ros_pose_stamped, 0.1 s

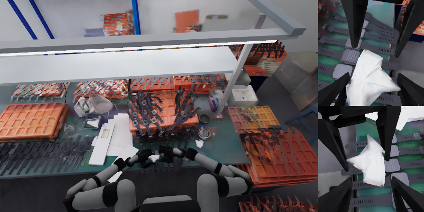R 357 14 117, 6 76 -64, 100 -8 -1, 53. L 352 60 97, 14 -83 -54, -99 -17 0, 64. Camera -47 31 1179, 63 -3 -78, -6 -100 -1
right_pose: {position: {x: 0.3573, y: 0.0144, z: 0.1166}, orientation: {x: -0.668, y: -0.613, z: -0.308, w: 0.289}}
right_gripper: {position: 0.0528}
left_pose: {position: {x: 0.3524, y: 0.0601, z: 0.0969}, orientation: {x: 0.671, y: -0.566, z: 0.365, w: 0.309}}
left_gripper: {position: 0.0643}

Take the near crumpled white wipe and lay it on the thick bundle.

right_pose: {position: {x: 0.3605, y: 0.0019, z: 0.1171}, orientation: {x: -0.668, y: -0.613, z: -0.309, w: 0.287}}
right_gripper: {position: 0.0535}
left_pose: {position: {x: 0.3536, y: 0.0683, z: 0.0969}, orientation: {x: 0.671, y: -0.566, z: 0.365, w: 0.309}}
left_gripper: {position: 0.0618}
